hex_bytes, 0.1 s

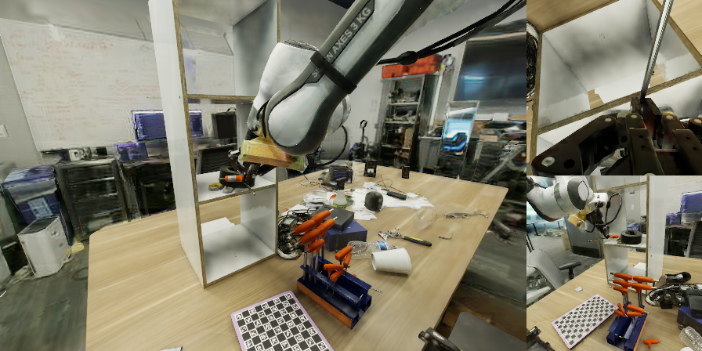R -49 173 566, -31 84 45, -94 -22 -25, 5. Camera 564, 0 28 96, 100 1 0

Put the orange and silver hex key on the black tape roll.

75A8248128107E5838FFF
